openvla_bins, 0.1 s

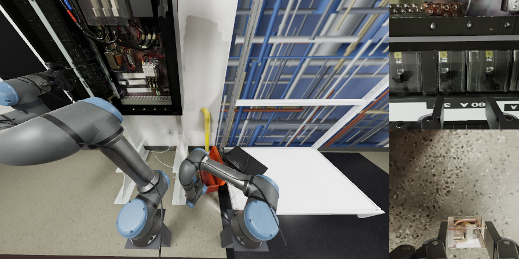R -22 697 1224, 0 76 64, -11 64 -76, 36. L -694 -320 626, 1 -65 76, 0 76 65, 42. Camera 1362, 0 -76 -64

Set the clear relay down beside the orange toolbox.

128 129 129 128 128 128 36 128 128 128 128 128 128 124
